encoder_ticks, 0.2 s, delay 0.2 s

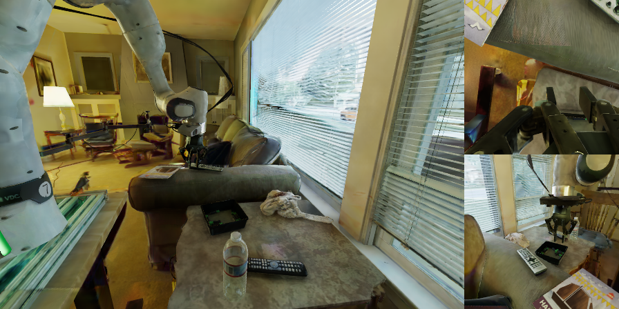R joints 39 26 3 -128 22 155 102, 398 383 222, -8 18 -98, 98 19 -5, 32. Camera 362 -472 520, 24 93 -28, 97 -25 2
2493,2339,2080,590,2300,3815,3206,32

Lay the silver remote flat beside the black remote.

2568,2499,2055,913,2059,3632,2995,77
